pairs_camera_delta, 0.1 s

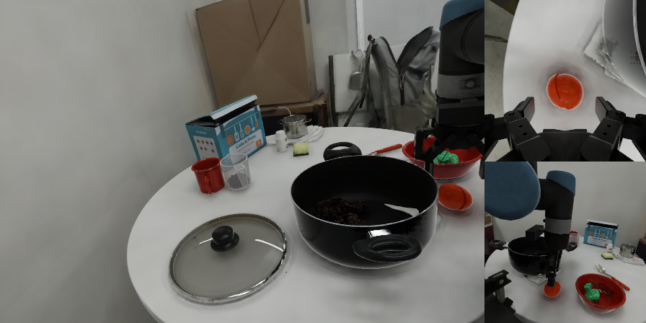R 409 22 554, 21 89 40, -90 2 44, 74. Camera 405, -21 -89 -40

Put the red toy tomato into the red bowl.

position x=+4 y=+15 z=+7 rotation rx=-0.1 ry=+0.0 rz=+0.0 grip=-1
